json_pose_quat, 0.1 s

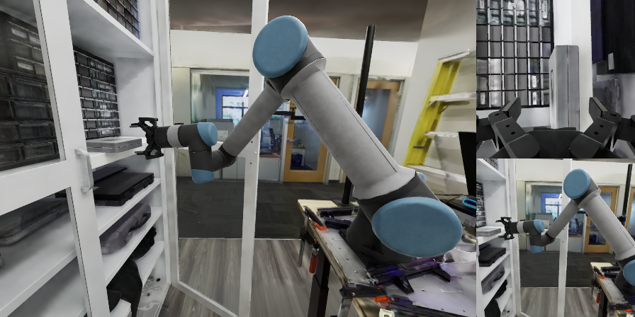R 779 -169 289, 97 -19 -12, -12 2 -99, 85. Camera 389 460 371, 3 -98 -21, -100 -4 4
{"arm": {"position": [0.779, -0.169, 0.289], "rotation": [0.421, -0.478, 0.576, -0.512], "gripper": 0.085}}

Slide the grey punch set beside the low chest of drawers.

{"arm": {"position": [0.785, -0.180, 0.313], "rotation": [0.402, -0.514, 0.596, -0.468]}}
